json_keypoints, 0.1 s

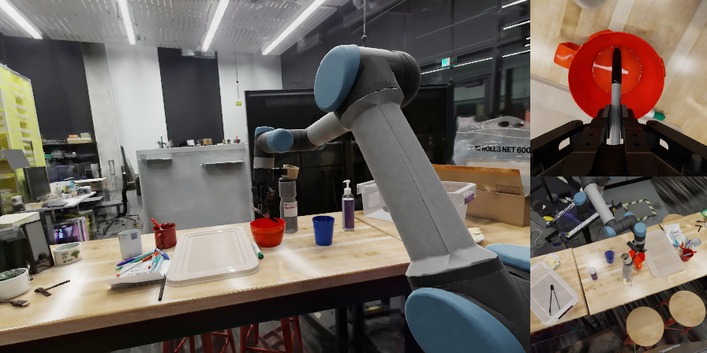R 708 -49 140, 0 12 -99, -100 9 1, 10. Camera -25 535 382, 76 -63 -13, -64 -76 -6
{"arm": {"points": [707.5, -63.5, 258.6, 723.0, -50.2, 139.4, 693.0, -47.4, 139.7]}}

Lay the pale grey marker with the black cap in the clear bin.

{"arm": {"points": [707.2, -63.8, 263.5, 718.5, -50.3, 144.4, 698.6, -48.4, 144.4]}}
